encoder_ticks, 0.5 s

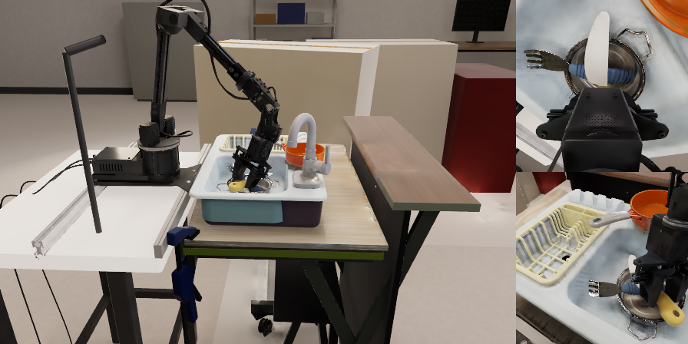R joints -21 11 31 -9 66 -65, 211 -111 74, -35 -5 -94, 71 -66 -24, 32. Camera 261 -900 421, -2 92 -39, 100 2 -1
1812,2176,2396,1945,2799,1305,32

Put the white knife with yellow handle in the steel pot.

1812,2109,2368,1945,2897,1292,47
